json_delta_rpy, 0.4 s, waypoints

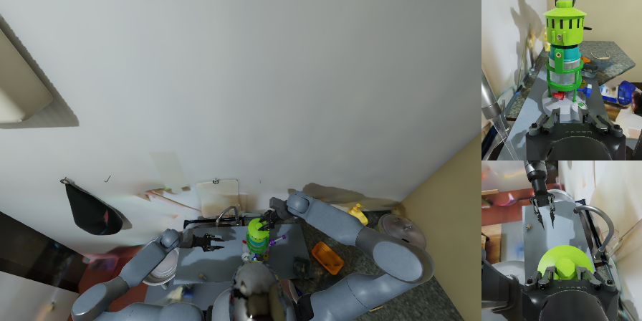R 382 -77 384, 9 49 -87, 98 -19 -1, 40. L 360 126 221, 5 -86 -50, -100 -6 0, 33. Camera -41 38 1313, 70 -3 -72, -5 -100 -1

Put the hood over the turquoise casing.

{"right": {"position": {"x": -0.7, "y": 0.3, "z": -10.7}, "rotation": {"roll": 0.5, "pitch": 0.0, "yaw": -0.1}, "grip": 0.25}, "left": {"position": {"x": 0.3, "y": 0.3, "z": -0.4}, "rotation": {"roll": 0.0, "pitch": -0.2, "yaw": 0.0}, "grip": 0.33}}
